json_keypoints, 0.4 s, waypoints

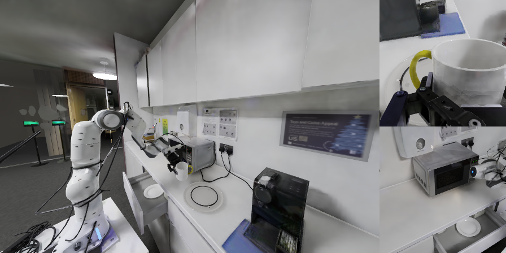R 461 -259 146, -18 -91 -37, -96 24 -12, 82. Camera -68 -763 562, 76 63 -14, 64 -77 -1
{"arm": {"points": [482.8, -148.9, 190.2, 510.3, -270.7, 152.8, 412.0, -246.3, 140.1]}}

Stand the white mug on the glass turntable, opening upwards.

{"arm": {"points": [502.1, -209.0, 163.0, 523.2, -328.0, 134.8, 461.1, -321.5, 130.7]}}
